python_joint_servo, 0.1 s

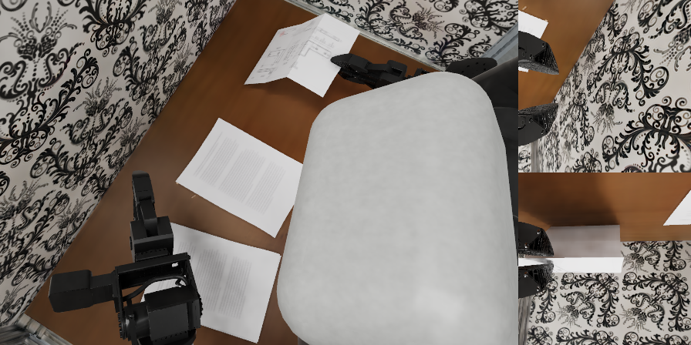R joints 71 -36 -19 -112 50 -2 -37, 231 -450 144, 98 -1 -18, 18 0 98, 9. L joints 5 29 -14 -142 105 20 58, 415 41 294, 72 -50 -48, 11 -60 79, 38. Camera 163 54 886, 12 -22 -97, -87 -49 0
right.servo_j([1.244, -0.633, -0.325, -1.947, 0.870, -0.040, -0.650])
right.gripper.move(0.009)
left.servo_j([0.089, 0.505, -0.250, -2.486, 1.835, 0.341, 1.006])
left.gripper.move(0.038)

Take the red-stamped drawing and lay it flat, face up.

right.servo_j([1.267, -0.632, -0.305, -1.916, 0.881, -0.044, -0.647])
right.gripper.move(0.000)
